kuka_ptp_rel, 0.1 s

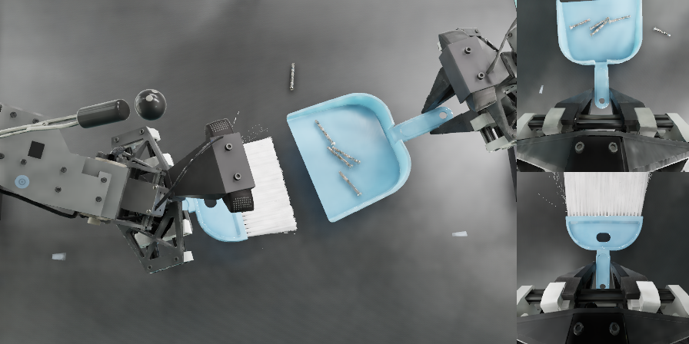R joints -11 4 27 11 54 -31, 42 -109 91, -11 13 -98, 97 24 -8, 24. L joints -36 -22 65 45 36 -87, -65 234 64, 15 -50 -85, -96 -28 -1, 24. Camera 170 -9 743, -25 1 -97, 5 100 0

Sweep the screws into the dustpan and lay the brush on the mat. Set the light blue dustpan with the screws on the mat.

R: PTP_REL {A1 2.54, A2 -0.46, A3 0.43, A4 -0.49, A5 0.34, A6 3.76}
R: GRIP(0.0)
L: PTP_REL {A1 -2.45, A2 0.37, A3 -0.29, A4 0.42, A5 0.47, A6 -1.34}
L: GRIP(0.0)
